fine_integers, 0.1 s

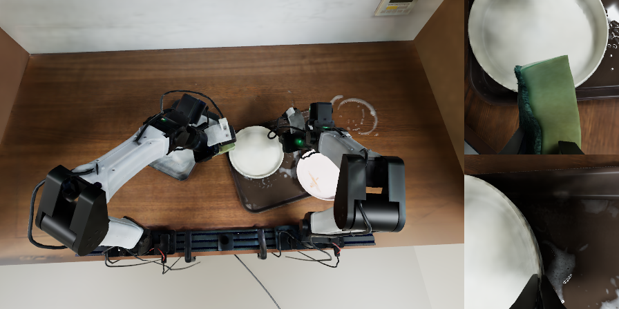R 314 -199 44, 38 42 -83, 35 -89 -29, 2. L 258 9 116, 9 -55 -83, -98 -21 4, 18. Camera -44 -24 843, 36 -1 -93, -4 -100 -1
31424,-19886,4367,-26579,-3945,-6407,204,25751,924,11609,20947,-16760,6006,1785

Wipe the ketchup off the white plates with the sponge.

31419,-19877,4369,-26574,-3948,-6406,0,25460,2281,12273,20712,-17008,6328,1139
